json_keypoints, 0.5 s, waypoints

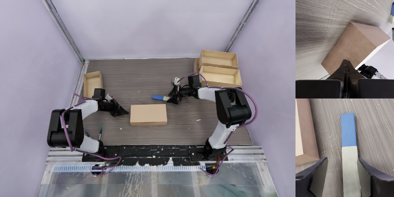R 347 -106 50, 16 89 -42, 96 -23 -12, 52. L 245 170 51, 23 -66 -71, 55 -51 66, 0. Camera -113 16 856, 49 2 -87, 0 -100 -3
{"right": {"points": [327.4, -213.1, 100.7, 312.0, -97.6, 54.6, 381.5, -114.4, 45.8]}, "left": {"points": [218.3, 249.2, 136.5, 251.0, 164.4, 57.5, 239.9, 174.7, 44.4]}}

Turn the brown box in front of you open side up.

{"right": {"points": [253.5, -235.7, 140.8, 269.0, -127.6, 84.5, 290.3, -162.0, 49.6]}, "left": {"points": [209.2, 247.0, 125.0, 241.5, 165.7, 42.1, 229.6, 176.1, 29.8]}}
